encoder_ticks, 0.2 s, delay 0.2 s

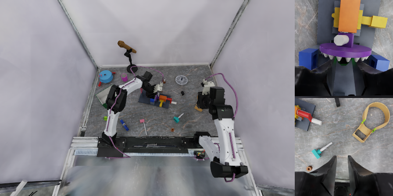R joints -1 46 58 -57 -4 -3, 212 -295 238, 71 6 -70, 9 -100 0, 23. L joints -31 126 98 -43 35 62, 369 -5 51, -9 -62 -78, -99 15 -1, 29. Camera -173 0 971, 50 5 -87, 1 -100 -5
2035,2569,2712,1399,2000,2010,23,1692,3487,3159,1554,2445,2758,29

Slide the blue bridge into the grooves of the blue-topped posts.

2035,2569,2712,1399,2000,2010,23,1693,3479,3154,1558,2447,2758,29
